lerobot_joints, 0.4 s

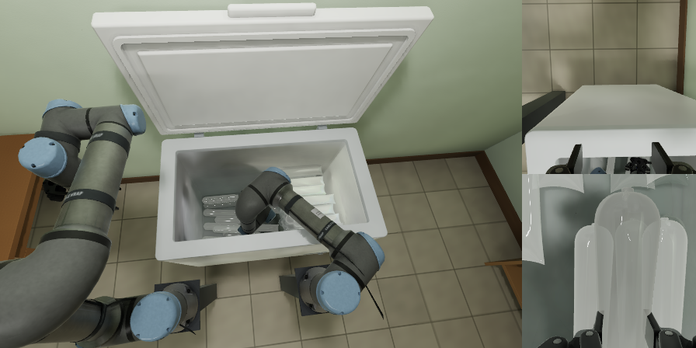R joints -52 -195 -77 6 78 -48, 517 -99 112, 18 -13 -97, 98 -7 19, 37. L joints 93 -79 95 74 90 92, 351 409 910, 0 0 -100, 100 0 0, 64. Camera 78 1 1688, 38 -9 -92, -11 -99 5
{"right_j1.pos": -52.1, "right_j2.pos": -195.3, "right_j3.pos": -77.5, "right_j4.pos": 6.4, "right_j5.pos": 77.6, "right_j6.pos": -47.8, "right_grip.pos": 42, "left_j1.pos": 92.6, "left_j2.pos": -79.1, "left_j3.pos": 95.4, "left_j4.pos": 73.8, "left_j5.pos": 90.2, "left_j6.pos": 92.3, "left_grip.pos": 73}

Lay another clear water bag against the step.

{"right_j1.pos": -51.8, "right_j2.pos": -195.5, "right_j3.pos": -77.6, "right_j4.pos": 6.4, "right_j5.pos": 76.9, "right_j6.pos": -47.7, "right_grip.pos": 0, "left_j1.pos": 92.6, "left_j2.pos": -79.1, "left_j3.pos": 95.4, "left_j4.pos": 73.8, "left_j5.pos": 90.2, "left_j6.pos": 92.3, "left_grip.pos": 73}
